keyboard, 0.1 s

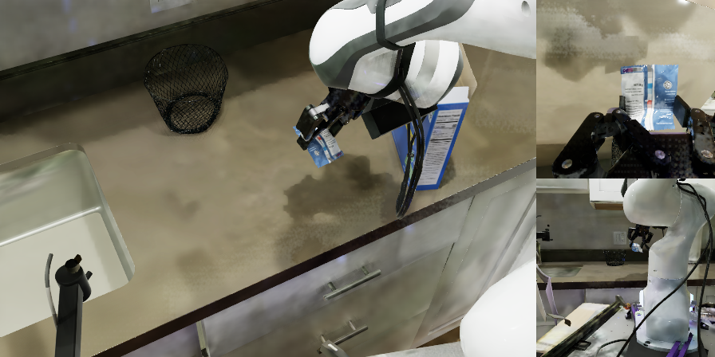R 83 659 693, -34 93 12, -75 -19 -63, 61. Camera 824, 0 74 67, 100 0 0

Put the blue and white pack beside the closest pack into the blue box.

> d11 r14 w5 i2 q2 j3 x40
